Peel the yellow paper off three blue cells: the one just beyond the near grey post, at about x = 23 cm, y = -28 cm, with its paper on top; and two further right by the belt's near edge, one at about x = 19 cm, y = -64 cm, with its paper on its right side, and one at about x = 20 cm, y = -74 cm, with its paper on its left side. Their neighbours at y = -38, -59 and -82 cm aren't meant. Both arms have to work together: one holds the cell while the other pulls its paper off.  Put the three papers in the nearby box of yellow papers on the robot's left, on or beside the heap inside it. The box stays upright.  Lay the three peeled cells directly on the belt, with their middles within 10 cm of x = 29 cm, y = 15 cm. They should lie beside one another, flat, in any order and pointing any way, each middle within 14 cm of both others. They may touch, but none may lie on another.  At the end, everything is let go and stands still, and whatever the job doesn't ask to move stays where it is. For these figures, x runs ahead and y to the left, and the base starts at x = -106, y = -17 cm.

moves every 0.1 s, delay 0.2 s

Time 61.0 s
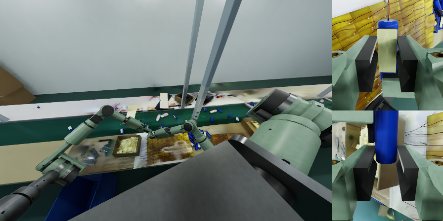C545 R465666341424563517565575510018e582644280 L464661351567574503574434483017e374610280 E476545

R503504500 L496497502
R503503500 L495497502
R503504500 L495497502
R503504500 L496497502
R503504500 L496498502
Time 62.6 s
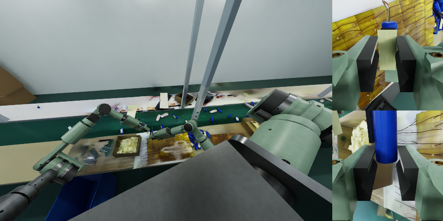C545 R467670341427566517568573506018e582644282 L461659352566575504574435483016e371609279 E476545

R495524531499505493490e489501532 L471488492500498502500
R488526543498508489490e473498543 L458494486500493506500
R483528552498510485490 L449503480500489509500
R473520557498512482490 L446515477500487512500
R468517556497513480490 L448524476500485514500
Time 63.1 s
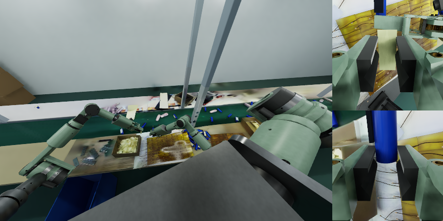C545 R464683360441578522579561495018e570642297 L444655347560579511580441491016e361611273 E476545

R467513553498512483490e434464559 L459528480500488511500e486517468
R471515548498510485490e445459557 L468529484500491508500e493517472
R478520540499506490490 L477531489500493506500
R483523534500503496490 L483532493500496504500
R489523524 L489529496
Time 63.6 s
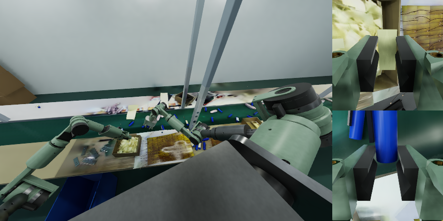C545 R450693386471592527590536476018e541628321 L424669338541589521590457508016e351617259 E476545

R491520517 L493526497
R495514509e498492513 L496518498
R499510503e502497509 L498512499
R500505502500499500514 L499505500500500500518
R500501501500500500513 L499501500500500500518
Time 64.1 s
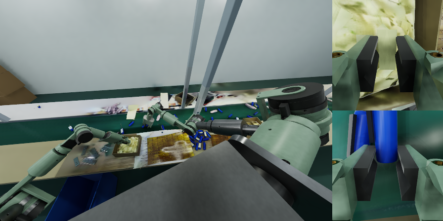C545 R447703393472592526590534474018e536621329 L420680337540589522590458509016e351621253 E476545

R499499500500500500512 L500500500500500500514
R500500500500500500505
hold
hold
hold
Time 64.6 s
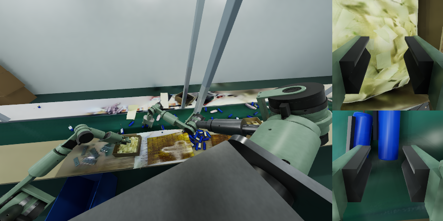C545 R447704393472592526590534474029e536621330 L420681337539589522590458509032e351621253 E476545

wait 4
R502494498 L500495500
R503489495 L499491500
R509479491500500499500 L501480500500500499500
R515472488501501498500 L501470500501499498500
R527470490504502495500 L503467501503499492500
R538473491505502491500e516510500 L505468502504498488500
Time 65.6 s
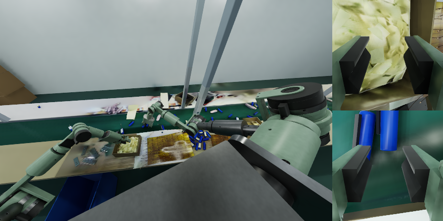C545 R450695390473592527591534474029e539624328 L421673337541589522589456510032e349620252 E476545

R551477493508504486500e516508502 L505474502504497487500
R561479497511505482500 L506480501504498487500
R565483498510507482500 L504489500503498490500
R564485500509509483500 L503493499502499494500e502507489
R565490503508513485500 L501497499
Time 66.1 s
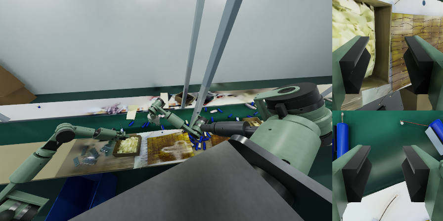C545 R477683387500591542594514470029e546629327 L424660338558576530578437509032e346621247 E476545

R565494504507516488500
R565500507506520490507
R565505509505524492507
R564509511504527494510
R564511513503529496507
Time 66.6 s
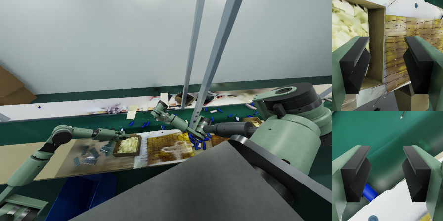C545 R514681390537582545578500437035e552632327 L424660338559574531576436508032e346623245 E476545

R557511512503526497508
R551510511503523497506
R540508508502519497506
R532506507501515498500
R521503504501509499500
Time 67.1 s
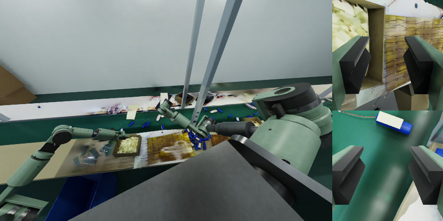C545 R539686394556577529546500411043e556632330 L424660338559574531576436508032e347623245 E476545

R512502502501505499500
R506501501
hold
hold
hold
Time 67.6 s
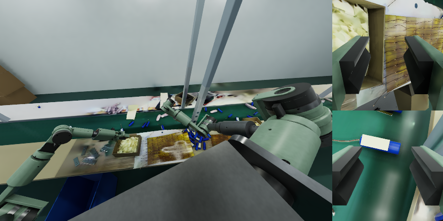C545 R546687396560576525538500407044e559632332 L424660338559574531576436508032e347623245 E476545

R500501501499497500500
R501501503499493499500
R501502507498485498500
R501504509497479497500
R503505510497476497500
R503505511497474497500
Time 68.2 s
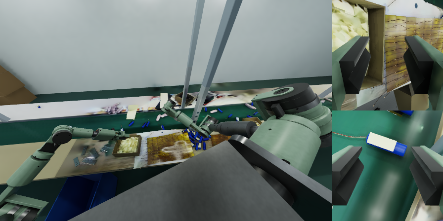C545 R545688398556576534556496417044e564634331 L424660338559574531576436508032e347623245 E476545

R503505511497473497500
R502505511497473496500
R508508512497479497500
R513511513498484498500
R520516513499491499500
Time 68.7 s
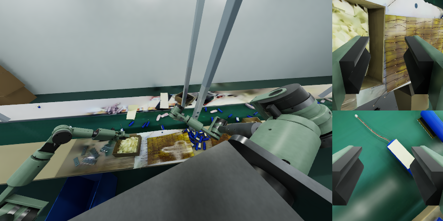C545 R547691404540576552587488452044e582637329 L424660338559574531576436508032e347623245 E476545

R524520512
R516521508e510502492
R507522504e501503491
R502517501
R501511500
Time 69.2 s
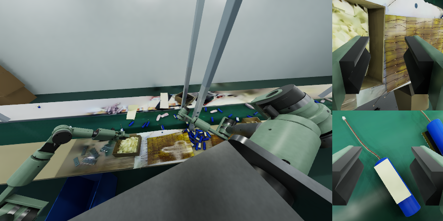C545 R555700410536576555590486459044e592638327 L424660338559574531576436508032e347623245 E476545

R500505500500500500471
R500501500500500500471
R500500500500500500479
hold
hold
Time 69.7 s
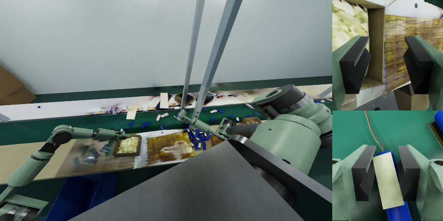C545 R555703410536576555590486459020e592638326 L424660338559574531576436508032e347623245 E476545

hold
R500498500500503500506
R499495500500507500500
R498497500500512500500
R497498502500515500500
R496499502500515500500
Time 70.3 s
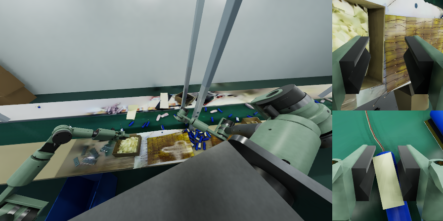C545 R556703410543576549584486448020e585637328 L424660338559574531576436508032e347623245 E476545

R496499502500516500500
R497499502500516500500
R496498502500516500500
R496499502499516500500
R496498502499515500500
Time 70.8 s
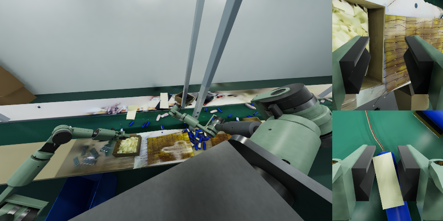C545 R555703410555575536567486427020e570633334 L424660338559574531576436508032e347623245 E476545

R496498502500515500500
R496499502500515500500
R496500502500511500500
R497500501500506500500
R499500500500503500526
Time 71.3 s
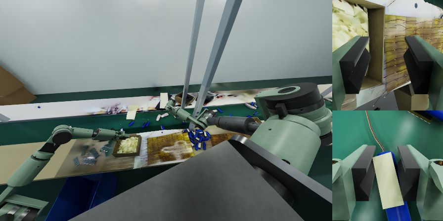C545 R553703411562576520545486412020e557625342 L424660338559574531576436508032e347623245 E476545

R499500501500501500526
R500500501500500500521
R500499500500500500505
hold
hold
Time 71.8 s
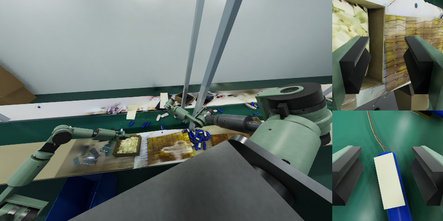C545 R553703411563576519543486411045e555623343 L424660338559574531576436508032e347623245 E476545

hold
R499500498501497501500
R497500496501494501500
R497502492502490501500
R495501491503487502500
R496502488503486503496
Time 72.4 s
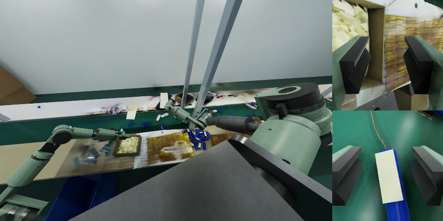C545 R551703410559576528553490416045e561628338 L424660338559574531576436508032e347623245 E476545

R496501489503486503500
R495502489502485502495
R495501490503485502500
R495501489503487503500e526513475
R496502489502487503500e525511477
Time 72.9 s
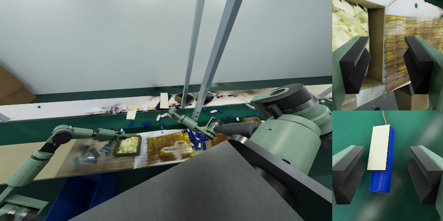C545 R547703405546577544572496431040e573637327 L424660338559574531576436508032e347623245 E476545

R497501492502491502500
R499501495501495501500
hold
hold
hold
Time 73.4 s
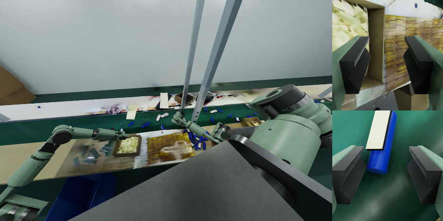C545 R546703402537577552581500442040e581641320 L424660338559574531576436508032e347623245 E476545

hold
R500500500500502500500
R499500501501504499500
R499501501500506499500
R498501502500507500500
R497500502501508500494
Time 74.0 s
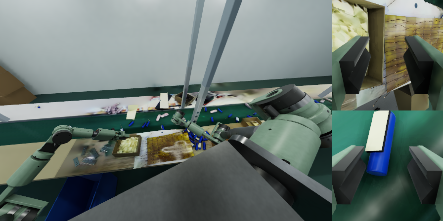C545 R547704402541576550579499438040e579640321 L424660338559574531576436508032e347623245 E476545

R497500501500508500494
R497500501500506500500
R498500502500505500500
R499500501500503500468
R500499500500501500468
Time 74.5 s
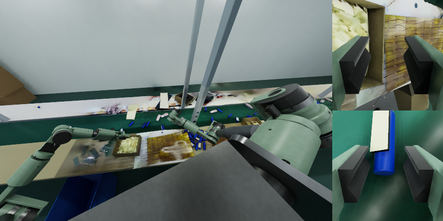C545 R546704403546576546571500429033e572639323 L424660338559574531576436508032e347623245 E476545

R500500500500500500478
R500500500500500500482
R500499500500500500482
R500500500500500500482
hold
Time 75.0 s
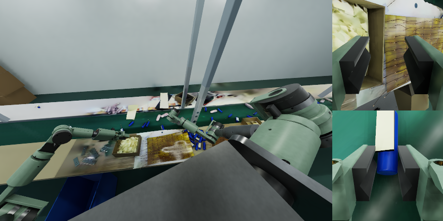C545 R546704403547576545570500429020e571638323 L424660338559574531576436508032e347623245 E476545

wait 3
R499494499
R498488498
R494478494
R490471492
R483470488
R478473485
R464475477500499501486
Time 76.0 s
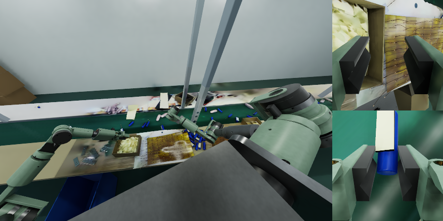C545 R542693399547576545570499428015e567637323 L424660338559574531576436508032e347623245 E476545

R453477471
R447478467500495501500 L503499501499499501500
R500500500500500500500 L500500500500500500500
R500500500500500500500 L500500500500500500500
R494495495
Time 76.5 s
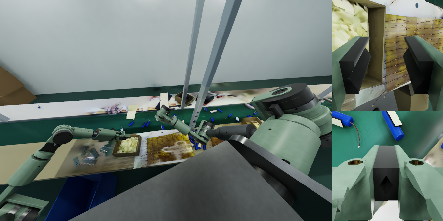C545 R524684390544577547572501431000e555635321 L424659337559575530576436508032e347623245 E476545

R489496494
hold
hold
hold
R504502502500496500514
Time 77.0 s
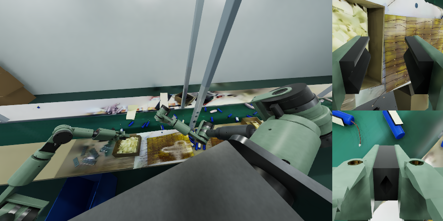C545 R523683388544577547572500431000e558636320 L424660338559575530576436510032e347623245 E476545

R509505503500493500508
R521511506500485500524
R530515508500478500517
R532515507500480499527
R528513507500482499517
R519509505500487500515
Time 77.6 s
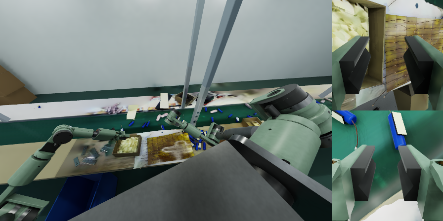C545 R534688391530576557589500454027e576641318 L424660338559575530576436509032e347623245 E476545

R514506503500493500507
R506503501500497500500
R502501500
hold
hold
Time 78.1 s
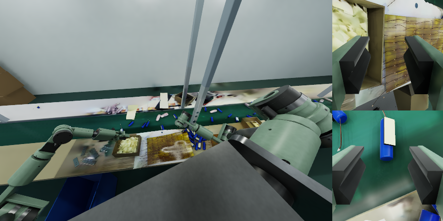C545 R539691393522576561594500466041e592641317 L424660338559575530576436510032e347623245 E476545

hold
R501505503
R502510506
R503518510500499500493
R504524513500499500493
R505523512500500500494
R504519511
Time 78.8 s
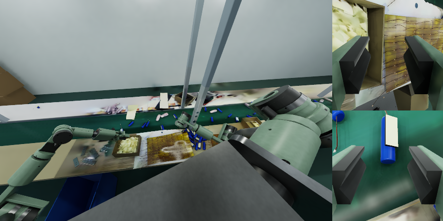C545 R540698397521576561594500467033e593641317 L424660338559575530576436510032e347623245 E476545

R503514508
R502509506
R500504503500500500468
R500501501500500500468
R500500500500500500479
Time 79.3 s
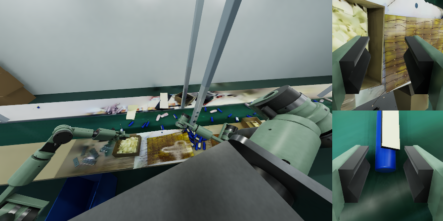C545 R542704400522576561594500467022e594641317 L424660338559575530576436510032e347623245 E476545

R500500500500500500481
R500500500500500500481
R500500500500500500481
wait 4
R500499500500500500514
R499499500500500500508
R497500500500500500507
R496500501
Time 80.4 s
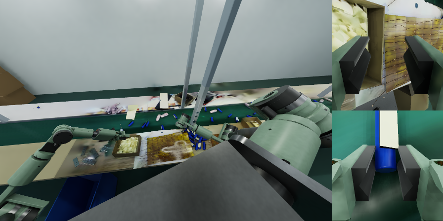C545 R542704401521576561594500467026e594641318 L424660338559575530576436510032e347623245 E476545

R497499501
R499499500
hold
hold
hold
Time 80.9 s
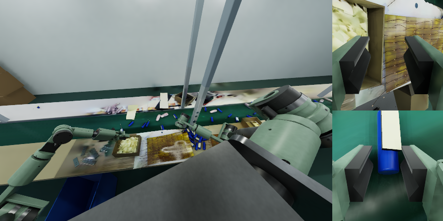C545 R541704401522576561594500467027e593641318 L424660338559575530576436510032e347623245 E476545

R499500500
R498501499
R499500499500500500474
R500500499500500500474
R500500500500500500483
R500500500500500500483
R500500500500500500483
hold
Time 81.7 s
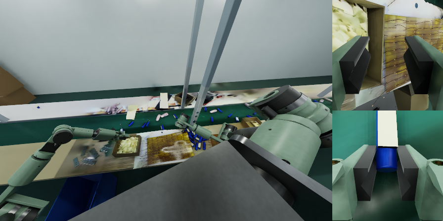C545 R541705401522576561594500467018e593641318 L424660338559575530576436510032e347623245 E476545

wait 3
R499494499
R499488497
R496479493
R494471490500501500490
R488470488500505500490
R482472486500508500490
R466473479500514501490 L502499501499499501500
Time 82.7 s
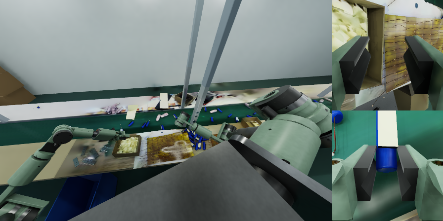C545 R537692396525576560593499462018e583640318 L424660338559575530576436510032e347622246 E476545

R454473473500519501490 L504499501
R446474469500514500490 L510496502496497503500
R446475467500509500490 L513495503494495504500
R448478465500497500490 L519492506493495506500
R450480464500486500490 L523491506490493508500
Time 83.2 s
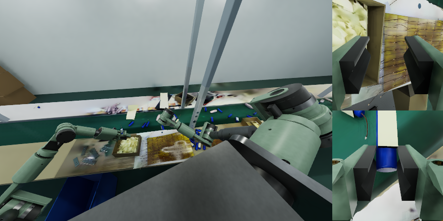C545 R516681383538576552581500441018e559638317 L427659338554579529578440517032e351621252 E476545

R454484462499475500490 L530488508488491509500
R455485461499467500490 L534486509487490510500
R457488460499464499490 L537485510486490511500
R459489460499463497490e511503508 L538484510485490512500
R461490461499464493490e502498515 L535487509487491511500
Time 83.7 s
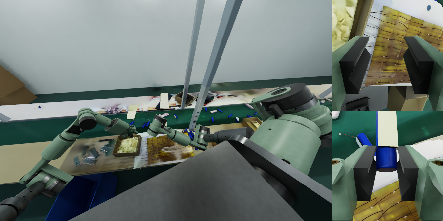C545 R491672363510577563599498486018e551637312 L442654342535592516581462545032e369612274 E476545

R462491463500465490490 L531490508489492509500
R466494466499470489490 L523498505492494506500
R470495470499474489490 L518504504495496504500
R476496476500480490490 L512510502496498503500e509488508
R482497481500484491490e482488511 L509512501498499501500e502490506
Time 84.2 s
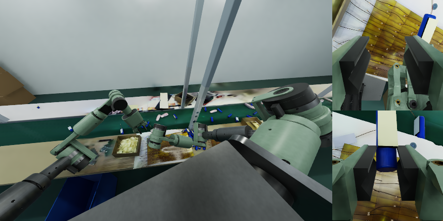C545 R472668345487579560588481544018e549635316 L456652345519598502577483561032e390599291 E476545

R488498488500489494490e487490512 L504512501
R492498494500494497490 L502511500
R497499497 L501508500
L501505500e495493503
Re499497507 L501502500e494492504
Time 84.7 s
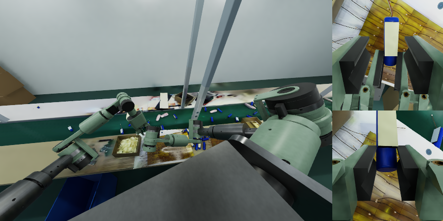C545 R467668340485581557577474558018e543632319 L458657345518598501577485562032e391597292 E476545

Re499497507
hold
hold
hold
hold
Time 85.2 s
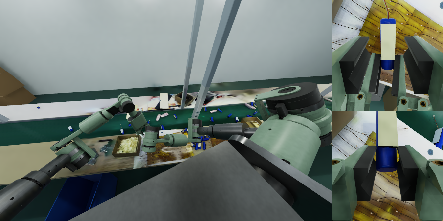C545 R466667339484581557577474559018e543631320 L459658345518598500577485562032e391595293 E476545

L501505500497501502500
L503510499494502503500
L505513499494502502496
L505514499494501502500
L504512499496500502500e507489506
L504509499e499491504
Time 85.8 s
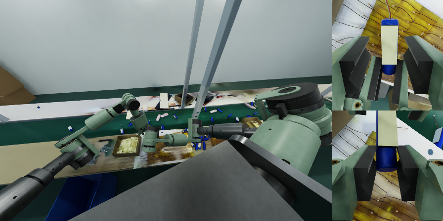C545 R466667339484581557577474559018e543631320 L460664345514599492579494562029e396592295 E476545

L501504501500501500495
L499501500500500500495
L500500500500500500494
L500500500500500500494
L500500500500500500495
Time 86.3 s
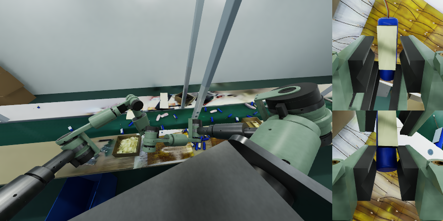C545 R466667339484581557577474559018e543631320 L461666344514599491579495561023e398590296 E476545

L500500500500500500494
L500500500500500500494
L500500500500500500495
L500500500500500500494
L500500500500500500495
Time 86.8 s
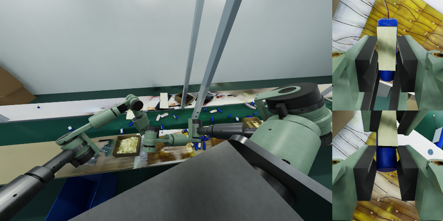C545 R466667339484581557577474559018e543631320 L461666345514599491579495561017e398590296 E476545

L500499500500500500495
L498497501500500500507
L496494503
L496494503
L497495503
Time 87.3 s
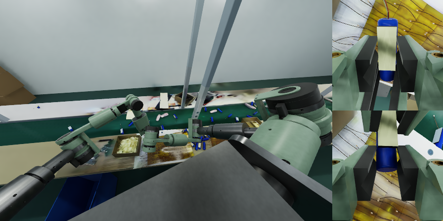C545 R466667339484581557577474559018e543631321 L460665345514599491579495561017e397589296 E476545

L498495503e493490504
L497495503e491488505
L496495503
R501502499 L497495503
R502502499 L497495503
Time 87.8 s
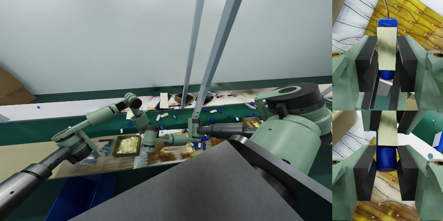C545 R465666340482580558577475558018e542630321 L459663345514598490579495561017e395586298 E476545

R502502499 L497495503
R502502498 L497496503e494491503
L497496503e493490504
L497496503
L498496502
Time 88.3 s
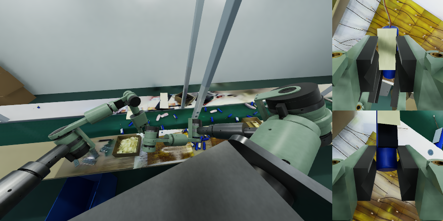C545 R466667339484581557577474558018e543631321 L458661347514599490579495561016e394583299 E476545

L498496502
L497496502
L498496502e494492503
L498496502e494490503
L498496502
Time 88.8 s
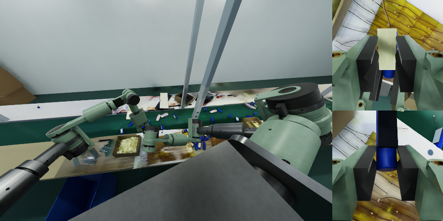C545 R466667339484581557577474558018e543631321 L457659348514599490579495561016e393581300 E476545

L498497502
L499498501
hold
hold
hold
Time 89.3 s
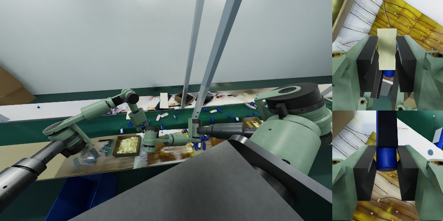C545 R466667339484581557577474559018e543631321 L456658349514599491579495561016e390578300 E476545

L498495500
L495491500
R500503505500501501490 L485486497503502499500
R499506509500502502490 L478483493505504498500
R498515518499506503490e507500511 L465495488510510495500
R497522527498509505490e510500512 L456506484515516492500
R497525540497513508490 L455520482519519490500
